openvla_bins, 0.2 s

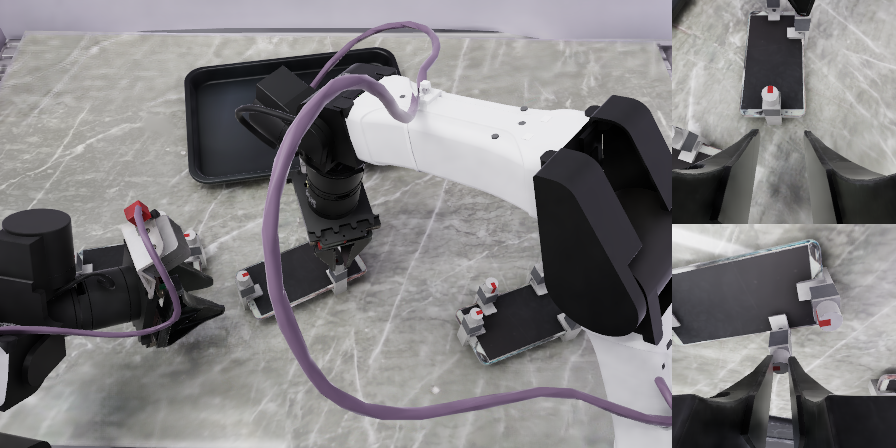R 1 38 751, -5 41 91, 96 -23 16, 14. L -145 79 711, 83 -16 53, 46 73 -50, 36. Camera 711, 0 -57 -82

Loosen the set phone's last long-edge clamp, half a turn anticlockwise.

128 130 127 128 80 58 21 128 128 128 128 128 128 107
